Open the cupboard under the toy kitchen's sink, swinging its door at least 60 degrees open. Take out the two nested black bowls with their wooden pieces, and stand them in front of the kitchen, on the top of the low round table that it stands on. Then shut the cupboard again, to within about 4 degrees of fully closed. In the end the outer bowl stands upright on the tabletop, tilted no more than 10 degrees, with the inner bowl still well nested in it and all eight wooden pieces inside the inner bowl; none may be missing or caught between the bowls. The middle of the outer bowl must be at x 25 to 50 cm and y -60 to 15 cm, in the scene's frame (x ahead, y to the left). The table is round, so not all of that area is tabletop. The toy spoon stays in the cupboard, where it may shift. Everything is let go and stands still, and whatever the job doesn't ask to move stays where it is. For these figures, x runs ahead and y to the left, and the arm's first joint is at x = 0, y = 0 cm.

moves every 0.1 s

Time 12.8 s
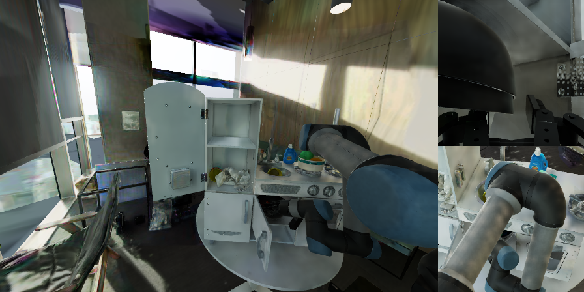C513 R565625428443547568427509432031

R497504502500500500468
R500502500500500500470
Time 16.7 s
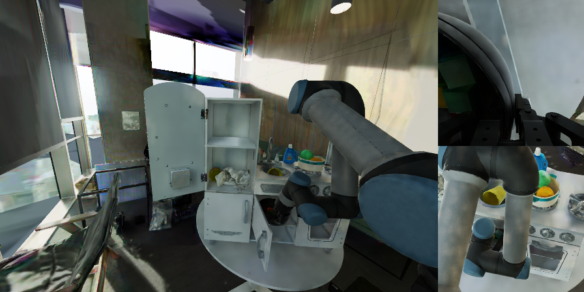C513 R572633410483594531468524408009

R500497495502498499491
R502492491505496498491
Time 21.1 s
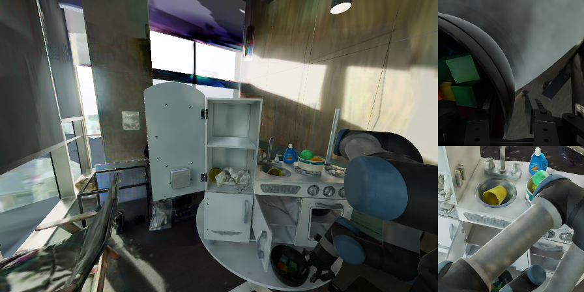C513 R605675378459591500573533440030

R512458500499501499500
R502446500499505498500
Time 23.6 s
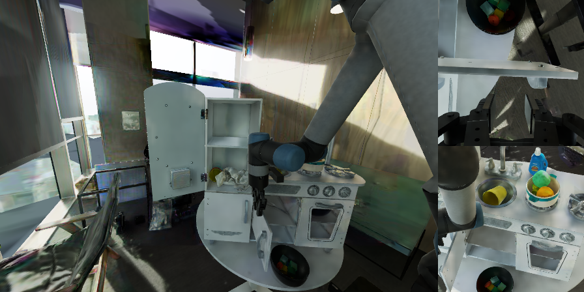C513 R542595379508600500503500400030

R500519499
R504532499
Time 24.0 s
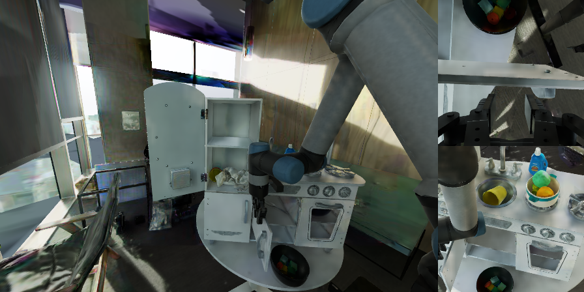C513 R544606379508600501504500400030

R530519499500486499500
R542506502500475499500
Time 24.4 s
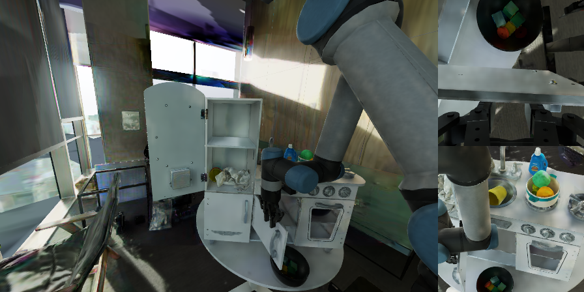C513 R558609380508600503535500406030

R548501515499464500500
R546501522500464499500
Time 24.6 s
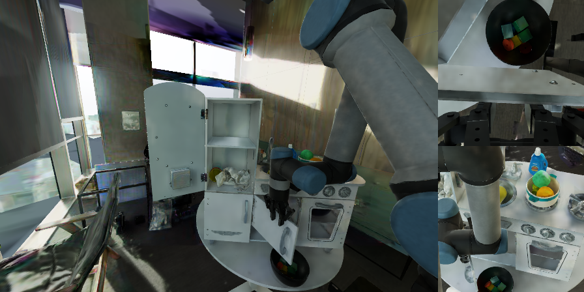C513 R566609383507600505555500416030

R544501525501464499500
R538500529506467494500
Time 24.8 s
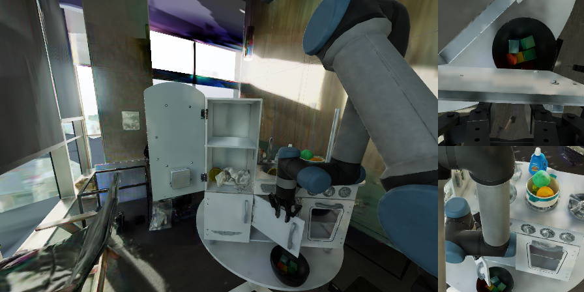C513 R574609388507599508572500431030

R533500529511469491500
R527500531516470489500
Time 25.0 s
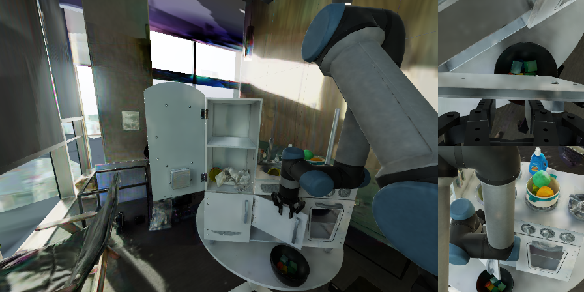C513 R579608394511598518584500446030

R525501532517470491500
R519501530515474493500
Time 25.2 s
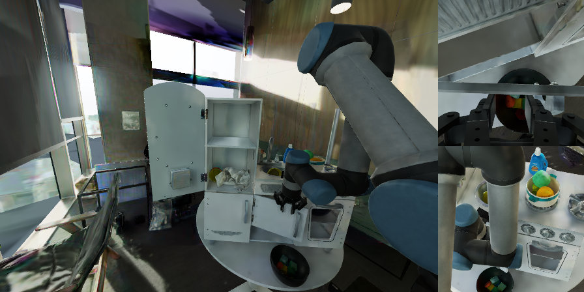C513 R583608400512595530593500463030

R515501527514478495500
R510501521510484497500
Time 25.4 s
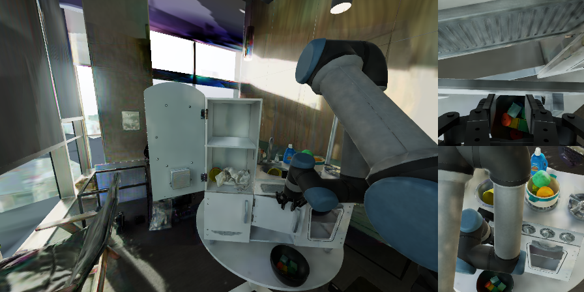C513 R585608405510591540597500475030

R508501518509486498500
R505500514505489499500
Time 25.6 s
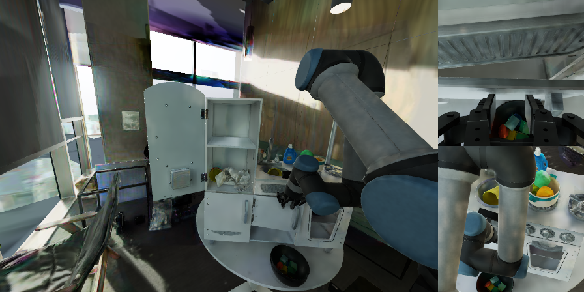C513 R586608407508590544598500481030

R504500512503490499500
R503500511501492500500
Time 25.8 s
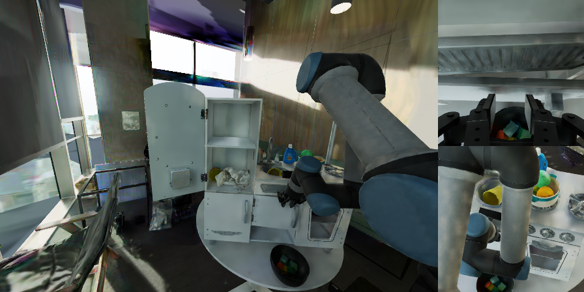C513 R587608410505588546599500489030

R503501510500493500500
R502501507500496500500
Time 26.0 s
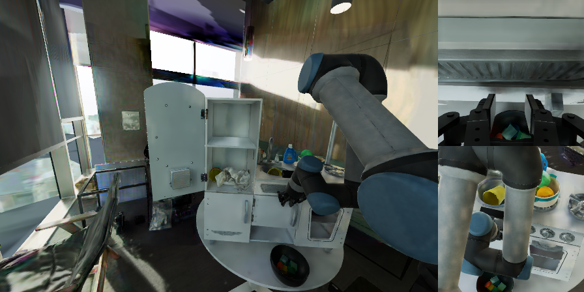C513 R587609411503588547600500494030

R501500503
hold
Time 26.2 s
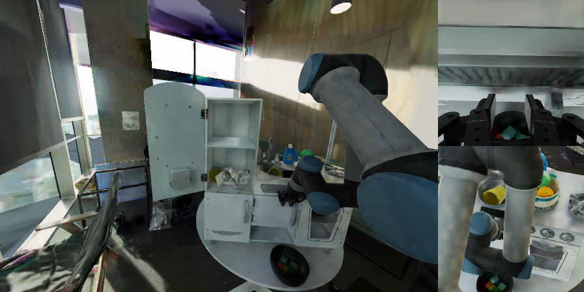C513 R588609412503588547600500494030

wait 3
R501494494501500500500
R502489488502500500500
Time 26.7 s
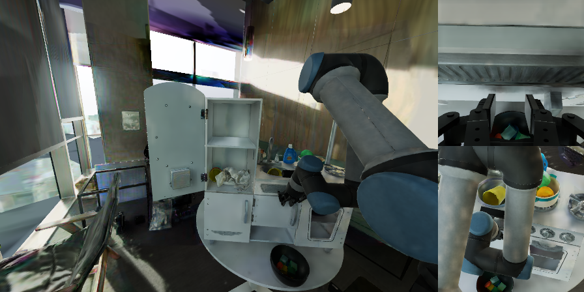C513 R588608412503588547600500494030

R505480479504500500510
R507475474505500500510
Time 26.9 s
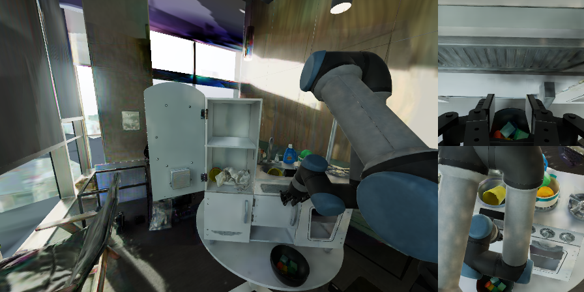C513 R589604407503587549600500494036

R511471469508500500540
R512471469509500500532
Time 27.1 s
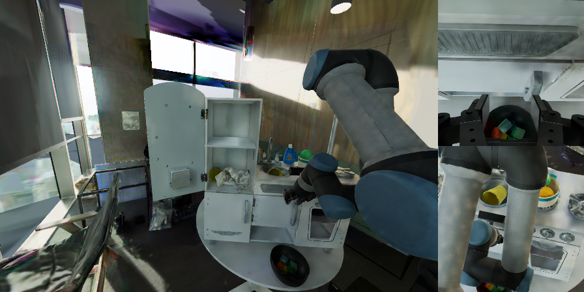C513 R590599401503584554600500494048

R511478475508500500540
R508484482505500499530
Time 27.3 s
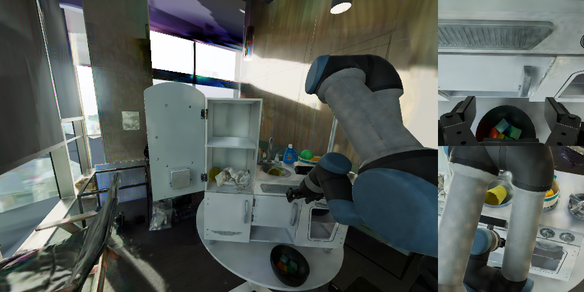C513 R592595398503582557600500494067

R504493491502500500518
R502497495500500500505
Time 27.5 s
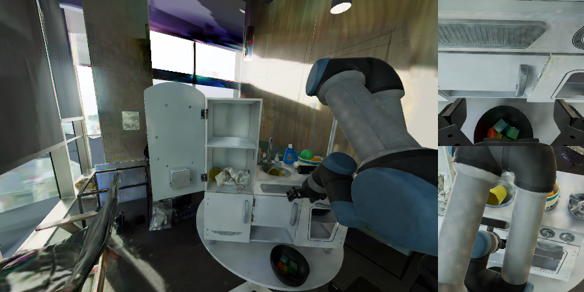C513 R593593396504581559600500494084

hold
hold
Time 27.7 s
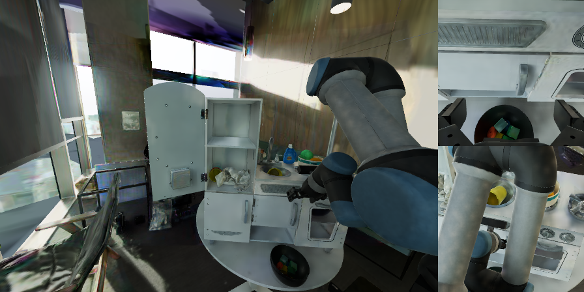C513 R593593396503581559600500494085

hold
hold
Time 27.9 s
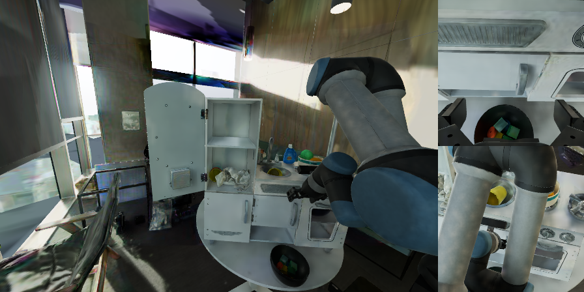C513 R593593396503581558600500494085

hold
hold
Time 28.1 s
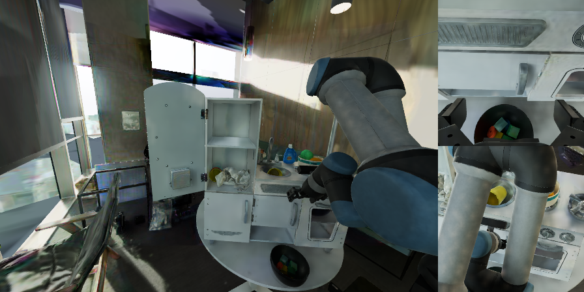C513 R593594395503581558600500494085

hold
hold
